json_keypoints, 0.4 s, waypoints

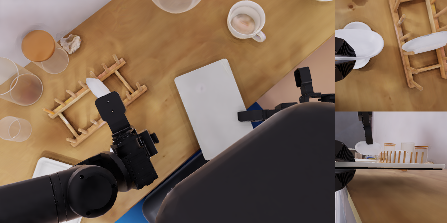R 116 -207 45, 59 80 -11, -4 -11 -99, 11. L 239 57 118, 19 -7 -98, -24 -97 2, 4. Camera 159 24 887, 12 -9 -99, -63 -78 0
{"right": {"points": [45.3, -302.9, 58.6, 117.0, -205.5, 60.5, 115.9, -208.9, 30.1]}, "left": {"points": [217.1, 64.8, 236.1, 236.5, 44.9, 118.7, 242.3, 68.5, 118.2]}}

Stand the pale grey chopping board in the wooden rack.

{"right": {"points": [165.1, -265.3, 200.3, 226.0, -172.4, 153.8, 224.9, -182.4, 136.6]}, "left": {"points": [278.7, 132.0, 272.4, 296.1, 68.1, 171.9, 298.9, 85.8, 163.1]}}
